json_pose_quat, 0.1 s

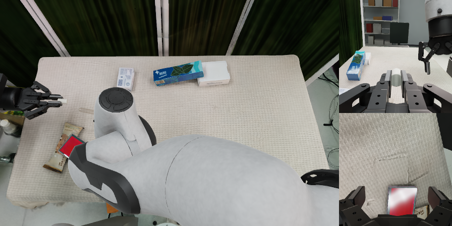R 316 200 132, -14 26 -96, -91 36 23, 85. L 453 377 201, 6 -99 -9, -100 -6 3, 13. Camera 172 -2 859, 37 2 -93, 6 -100 1
{"right": {"position": [0.316, 0.200, 0.132], "rotation": [0.016, -0.547, 0.824, 0.148], "gripper": 0.085}, "left": {"position": [0.453, 0.377, 0.201], "rotation": [0.469, 0.546, -0.499, 0.483], "gripper": 0.013}}

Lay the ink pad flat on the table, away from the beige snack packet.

{"right": {"position": [0.330, 0.238, 0.118], "rotation": [0.025, -0.539, 0.829, 0.150]}, "left": {"position": [0.462, 0.403, 0.196], "rotation": [0.475, 0.527, -0.493, 0.504], "gripper": 0.003}}
